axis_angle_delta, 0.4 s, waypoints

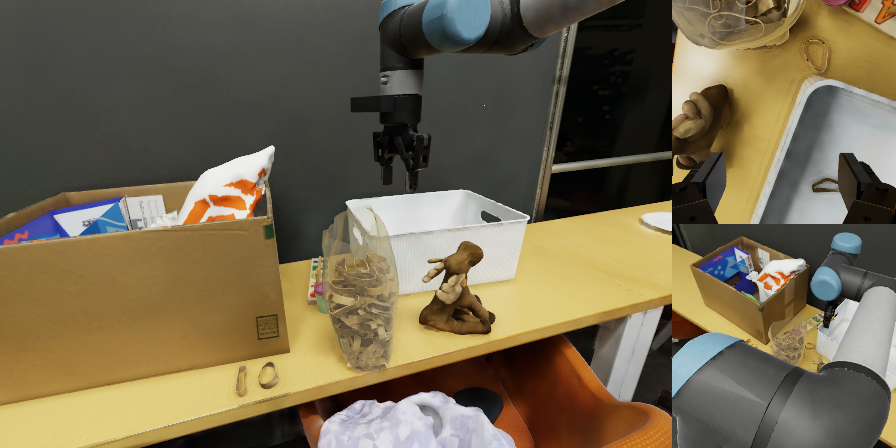R 712 5 275, 0 0 -100, 100 -6 0, 62. Camera 248 447 420, 79 -50 -34, -55 -84 -4

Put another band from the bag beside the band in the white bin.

position: -1.2 2.7 3.5; rotation: 0.00 -0.15 0.99 1.4; gripper: 6.2
